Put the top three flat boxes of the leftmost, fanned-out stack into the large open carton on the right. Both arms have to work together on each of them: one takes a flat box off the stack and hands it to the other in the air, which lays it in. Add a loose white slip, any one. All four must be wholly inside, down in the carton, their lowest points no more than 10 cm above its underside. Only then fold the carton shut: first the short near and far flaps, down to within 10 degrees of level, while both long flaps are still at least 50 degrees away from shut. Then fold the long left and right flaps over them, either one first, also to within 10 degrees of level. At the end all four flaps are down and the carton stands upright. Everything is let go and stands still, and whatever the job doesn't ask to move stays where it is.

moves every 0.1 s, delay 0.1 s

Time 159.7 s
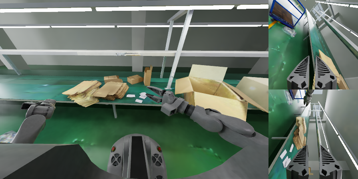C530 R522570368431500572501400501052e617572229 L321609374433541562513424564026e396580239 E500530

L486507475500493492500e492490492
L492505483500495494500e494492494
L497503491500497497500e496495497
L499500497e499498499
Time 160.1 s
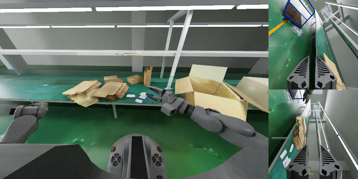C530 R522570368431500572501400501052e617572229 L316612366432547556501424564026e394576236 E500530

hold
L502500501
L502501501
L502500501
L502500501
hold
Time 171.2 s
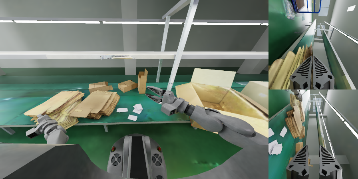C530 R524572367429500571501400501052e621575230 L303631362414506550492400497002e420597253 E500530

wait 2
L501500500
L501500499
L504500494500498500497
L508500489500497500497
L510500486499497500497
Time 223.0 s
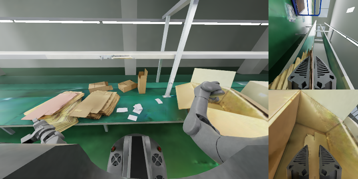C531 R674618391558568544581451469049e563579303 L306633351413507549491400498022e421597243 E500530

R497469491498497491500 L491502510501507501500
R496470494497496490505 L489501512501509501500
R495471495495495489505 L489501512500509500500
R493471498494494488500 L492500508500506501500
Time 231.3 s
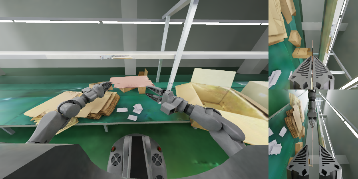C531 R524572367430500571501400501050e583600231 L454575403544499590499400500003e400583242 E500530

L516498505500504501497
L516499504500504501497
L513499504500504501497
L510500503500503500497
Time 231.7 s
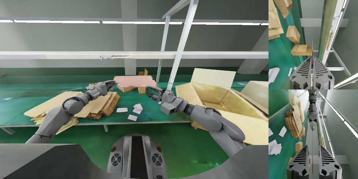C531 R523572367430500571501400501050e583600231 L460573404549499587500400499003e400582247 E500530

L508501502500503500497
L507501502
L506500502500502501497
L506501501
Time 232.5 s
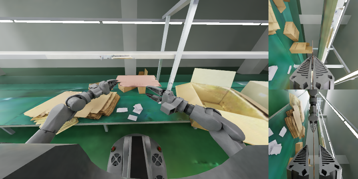C531 R523572367430500571501400501050e583600231 L465572406553499585499400499003e400582251 E500530

L501503500
L500503500
L500503500
L500503500
L501503500
hold
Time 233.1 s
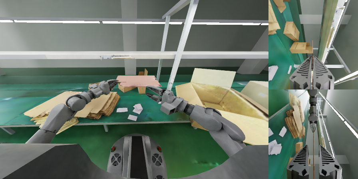C531 R523572367430500571501400501050e583600231 L465573406553499585500400499003e400582251 E500530

hold
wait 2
R497501504
R494501507
R488501515
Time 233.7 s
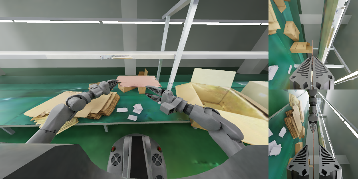C531 R522572368429500571501400501050e582601233 L466573406553499585500400499003e400582251 E500530

R483500520
R482499523501500500493
R483499523501500500493
R491497516
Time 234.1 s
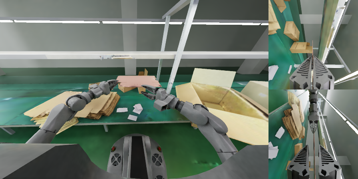C531 R514573376429500570501400501042e579602240 L466573406553499585500400499003e400582251 E500530

R492497513501501500494
R490500513500501500493
R491499513
R495500509
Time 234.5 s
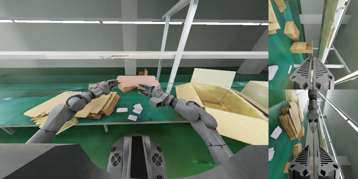C531 R510572381429500570501400501036e577603245 L466573406553499585500400499003e400582251 E500530

R496500507501500499492
R496500507500500499492
R496499506
R496499506
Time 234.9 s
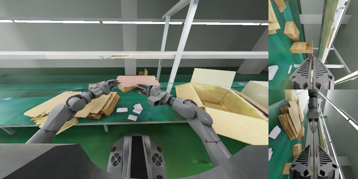C531 R508572383429500570501400501027e576603247 L466573406553499585500400499003e400582251 E500530

R496500506
R498501504
R499501504
R497500505
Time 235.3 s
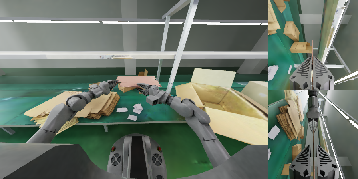C531 R506572384429500570501400501027e575603249 L466573406553499585500400499003e400582251 E500530

R498500504
R500500502501501500472
R501501501501501500472
R500501500500500500493
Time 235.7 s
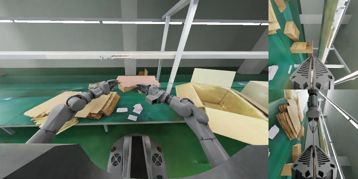C531 R506572385429500571501400500005e574603250 L466573406553499585500400499003e400582251 E500530

R500501500500500500495
R500501500500500500495
R500501500500500500495
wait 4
L499500500500500500514
L499500500500500500505
hold
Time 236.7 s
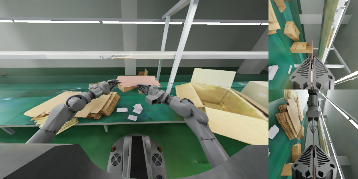C531 R506572386429500571501400500005e574603249 L466573406553499585500400499010e400582251 E500530

hold
hold
hold
hold
L500499500500500500515
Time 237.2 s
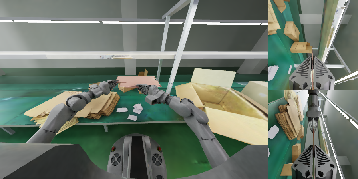C531 R506572385429500571501400500005e574603249 L465573406553499585500400499007e399582251 E500530

L500499499500500500515
L494500489500501500511
R501500500 L488500479500501500505
R509500498500503500495 L487502473
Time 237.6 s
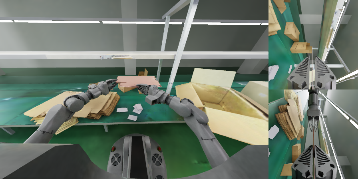C531 R506572385429500570501400500005e574603248 L462572402553499585500400499023e398581247 E500530

R517500496500505500495 L487503471
R526499495499507501495 L487504471
R533500494499509501495 L488504471
R535501492499510501495 L491504477
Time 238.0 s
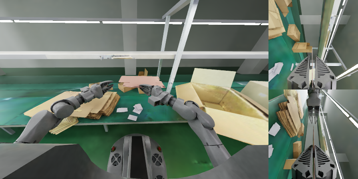C531 R514568384436500577501400500005e572599242 L453569392553499585500400499023e394575238 E500530

R535501491499510501495 L495503483
R535501492498510500495 L499501491
R535501492498510500495 L502500496
R536501492499510501495 L502499499
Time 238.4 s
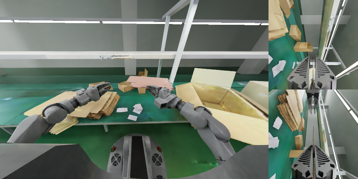C531 R528568381447501585501400502005e571598231 L452570388554500584500400500023e394573233 E500530

R536501492499510501495e499493472 L501498499
R536501491499510501495e499492473
R536501491499511500495
R536501492499511500495
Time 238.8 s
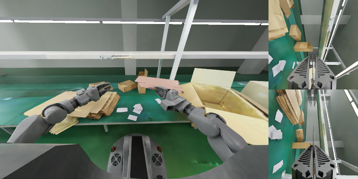C531 R542569377459501591501400502005e569596221 L452569388554500584500400500023e394573233 E500530

R537500492499510501495
R537500491499510501495
R536500491499510501495
R537500492499510501495
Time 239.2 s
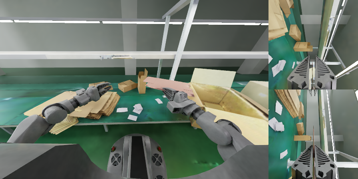C531 R556569374472502596502400503005e565593213 L452569388554500584500400500023e394573233 E500530

R537500492499511501495
R537499493500511501495
R538499494500511501495e495494488
R538499496499511501495e495495492
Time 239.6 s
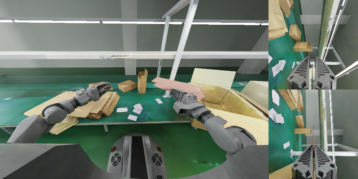C531 R570569371486503599504400503005e561590209 L452569388554500584500400500023e394573233 E500530

R537499498499512501495
R537499499499512502495
R536499500499512503495
R536497502499512502495
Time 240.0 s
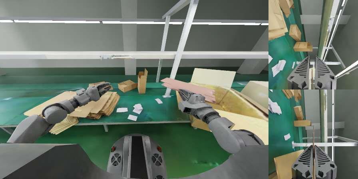C531 R585569370502505600506400505005e557590208 L452569388554500584500400499023e394573233 E500530

R535495504500512503495
R536494506500513503495
R536495508500514503495
R535493509501514504495e496509522
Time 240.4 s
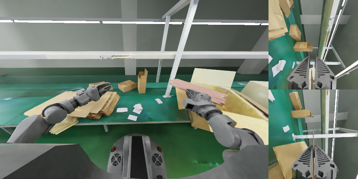C531 R599569372520507598509401505005e552592214 L452569388554500584500400499023e394573233 E500530

R536494510501513505495e500510525
R536495512500513504495
R534495514500514504495
R535494514501515505495
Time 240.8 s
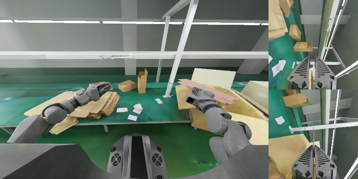C531 R613569376538509592515401504005e549596226 L452569388554500584500400499023e394573233 E500530

R535493514501514505495e501509541
R534494514501514505495e507508542
R535492513501514504495
R534493514501514504495
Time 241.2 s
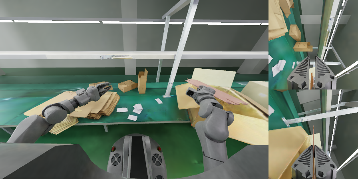C531 R628568381555512582521402501005e548598243 L452569388554500584500400499023e394573233 E500530

R533493514501514504495
R532494515501513505495e504497550
R533494515501513505495e508494551
R534491514501514504495
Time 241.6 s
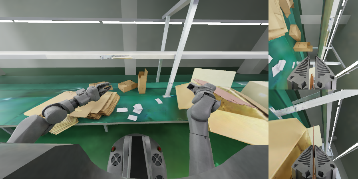C531 R642568386569516570526403497005e547596262 L452569388554500584500400499023e394573233 E500530

R534492514501514504495
R532494513501514504495
R527494511501512504495e508484544
R520494509501508504495e512488532
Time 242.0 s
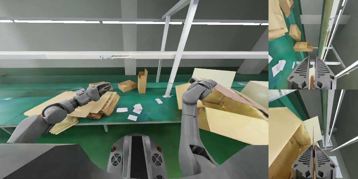C531 R654568391580521556530405493005e548591280 L452569388554500584500400499023e394573233 E500530

R519492506501507502495
R517494505501507502495
R514495504501506502495
R511495503501505501495
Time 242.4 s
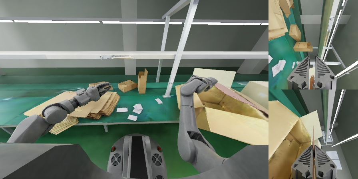C531 R660566393584523549531406490005e550587289 L452569388554500584500400499023e394573233 E500530

R509495502501504501495
R508496502501504501495e507494511
R508497501501504501495e508495510
R508496501501503501495
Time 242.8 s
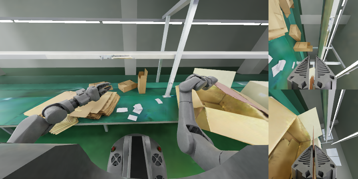C531 R664566394586524545531406489005e551584294 L452569388554500584500400499023e394573233 E500530

R506497502501502501495
R506498501500503501495
R505497500
R503497500
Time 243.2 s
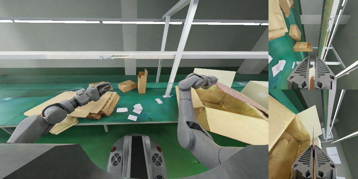C531 R665566395587524542532406489005e552582296 L452569388554500584500400499023e394573233 E500530

R502498499
R502498498
R502498498
R502498498
R502498499
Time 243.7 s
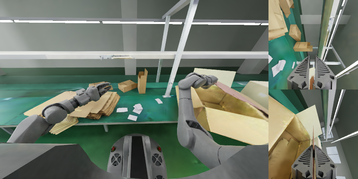C531 R665565395587524542532406488005e552582297 L452569388554500584500400499023e394573233 E500530

hold
hold
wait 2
R504504499501500503495
R509508499502500505495
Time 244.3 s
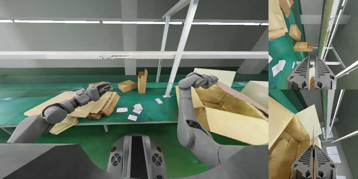C531 R666566394587526541533407487005e553581298 L452569388554500584500400499023e394573233 E500530

R516513501505499510495
R522517501506499514495
R523517501506499513495
R522518502506499512495
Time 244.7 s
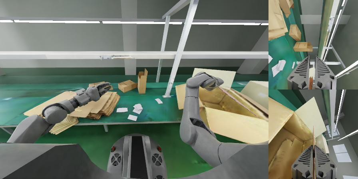C531 R675574393582538544549415481005e557580300 L452569388554500584500400499023e394573233 E500530

R520521500505499510495
R518524499504498509495
R516527498503499508495
R515528496502499506495
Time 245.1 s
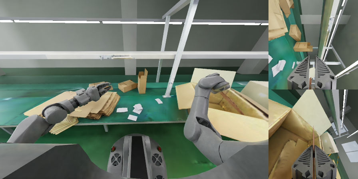C531 R684585392575546546561425475005e562579302 L452569388554500584500400499023e394573233 E500530

R515530497502499506495
R516531496502499506495
R512528497502499505495
R510525498501499504495
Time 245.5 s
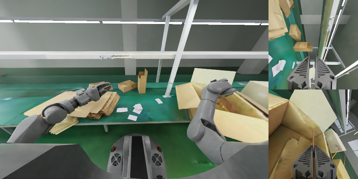C531 R690596389571551548568432472005e565579301 L452569388554500584500400499023e394573233 E500530

R505522500
R503518501e504507492
R501516501500498500509e503507492
R502515498
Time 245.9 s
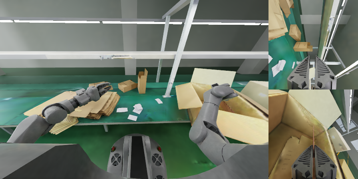C531 R692604389569553549570434473005e567580300 L452569388554500584500400499023e394573233 E500530

R502511500500499501514
R501510502500499502506
R498508503500500503507
R494505505500500503500
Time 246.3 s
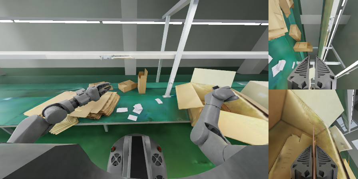C531 R693608388568554549571435473015e567580300 L452569388554500584500400499023e394573233 E500530

R490507505500502505509
R486510506499502506507
R482513510499502508509
R482516509499502508507
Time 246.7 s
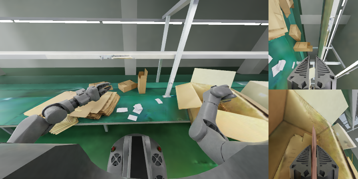C531 R689612389565561545575441471026e567577303 L452569388554500584500400499023e394573233 E500530

R481518510500502509509
R481520509500502509506
R484522508500502508508
R485523507500501508506
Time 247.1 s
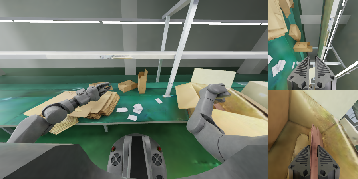C531 R683620392559568543581450469036e566573307 L452569388554500584500400499023e394573233 E500530

R486523507500501508506
R487523507501501507500
R489520506501501506500
R490519505501500506500
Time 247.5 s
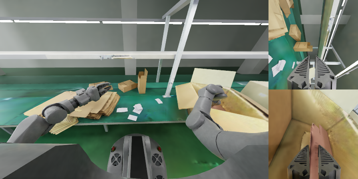C531 R679629393553574542584458467041e566571309 L452569388554500584500400499023e394573233 E500530

R491515506501500505505e504500500
R492510506501500503500
R493503502
R491499502
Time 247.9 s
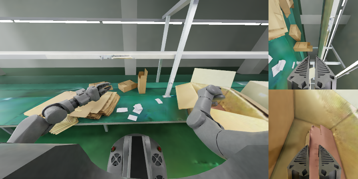C531 R676633395550576543586463466045e566570309 L452569388554500584500400499023e394573233 E500530

R491487500500499497500
R493478496500498494500
R494473493499498494506
R495471491499499493506
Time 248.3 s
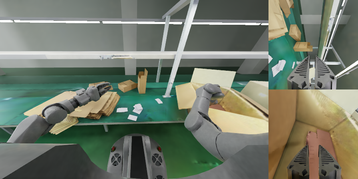C531 R674624394553573543584457468048e564573307 L452569388554500584500400499023e394573233 E500530

R497469492500499493500
R495470492500498493500
R495470493499497492500
R494472493498497491500
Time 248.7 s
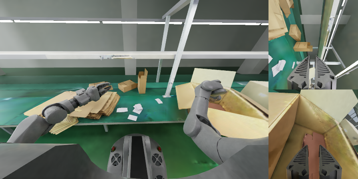C531 R673610391560566544580448470050e561577303 L452569388554500584500400499023e394573233 E500530

R493472495497496490505
R492472496496495490505
R492473498494493488500
R491473500493492486500
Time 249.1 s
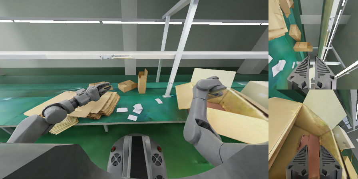C531 R670597389567559545572435478054e560581299 L452569388554500584500400499023e394573233 E500530

R489475501493491486500
R488476502492490485500
R487476502491490484500e494510485
R487477502491490485500e492509486
